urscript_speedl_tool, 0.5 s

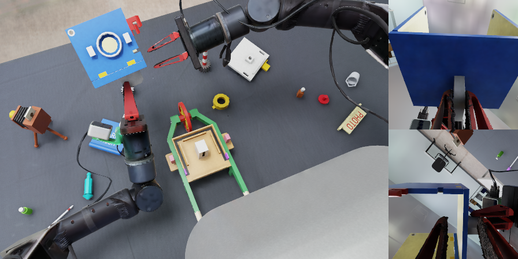R -77 461 372, -92 27 -28, 39 63 -67, 25. L -132 471 301, -12 -62 78, 22 -78 -59, 10. Camera 783, 0 91 41, 100 0 0

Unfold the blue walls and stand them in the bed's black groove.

speedl(in_tool([0.000, 0.000, 0.000, 0.00, 0.00, 0.00]), a=5) # right
rq_move(187) # right
speedl(in_tool([-0.002, 0.001, 0.001, -0.01, 0.01, 0.01]), a=5) # left
rq_move(255) # left
